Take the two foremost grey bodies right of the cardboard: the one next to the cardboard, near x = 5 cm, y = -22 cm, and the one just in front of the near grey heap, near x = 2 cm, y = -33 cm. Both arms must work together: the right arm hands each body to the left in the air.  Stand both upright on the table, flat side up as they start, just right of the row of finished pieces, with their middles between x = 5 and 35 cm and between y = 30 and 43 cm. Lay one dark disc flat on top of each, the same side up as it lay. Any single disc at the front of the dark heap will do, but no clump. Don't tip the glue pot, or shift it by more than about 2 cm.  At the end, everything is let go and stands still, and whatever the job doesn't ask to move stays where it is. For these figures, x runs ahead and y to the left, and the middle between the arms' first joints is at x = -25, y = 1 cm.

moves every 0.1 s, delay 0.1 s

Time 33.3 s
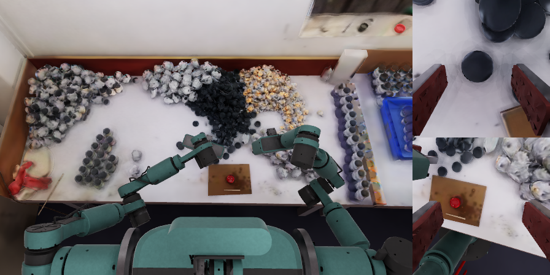C567 R547733340480596521596516522058e594728309 L497784357508597521593500464047e434737301

L500506502e507503492
L500507502e509503491
L501508500
L501505500
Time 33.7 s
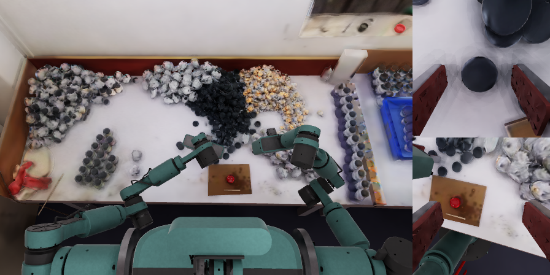C567 R547733340480596521596516522058e594728309 L497787358508597522593500465047e435738299

L500503501
L500504501
L500503500499501500460e505501495
L500500500499501500460e505501495
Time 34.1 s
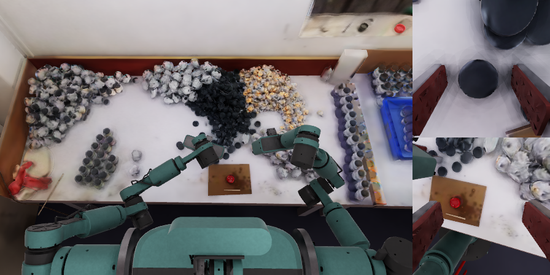C567 R547733340480596521596516522058e594728309 L497789359508597521593500464039e435738299

L501500499500500500469
L500500500500500500473
L500500500500500500473
L500500500500500500473
